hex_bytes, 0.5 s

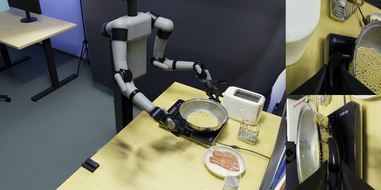R 255 985 1116, 80 48 36, -32 85 -42, 19. L 465 983 1377, 38 61 -70, -54 -46 -70, 20. Base. Camera 1107, 0 56 83, 100 0 0

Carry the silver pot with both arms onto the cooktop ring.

7BE7FD8378047E380F8367F17F68048037F18159C4800800800
